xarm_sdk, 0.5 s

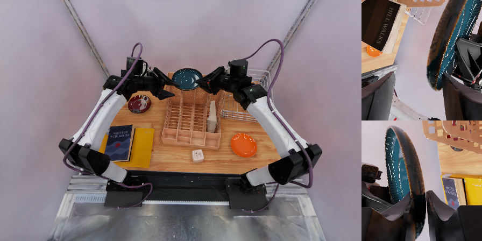R 383 -55 366, 69 63 -36, -13 -37 -92, 12. L 346 59 360, 48 -71 -51, 34 -39 86, 46. Camera -108 12 855, 51 2 -86, 2 -100 -1
right.set_servo_cartesian([382.9, -54.9, 365.9, -111.2, -9.9, -43.8])
right.set_gripper_position(117)
left.set_servo_cartesian([346.4, 59.3, 359.6, 120.9, 2.9, 35.8])
left.set_gripper_position(459)

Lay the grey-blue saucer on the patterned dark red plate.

right.set_servo_cartesian([383.0, -54.9, 365.8, -111.2, -9.9, -43.8])
right.set_gripper_position(0)
left.set_servo_cartesian([359.3, 43.0, 364.0, 118.3, 2.5, 36.7])
left.set_gripper_position(465)
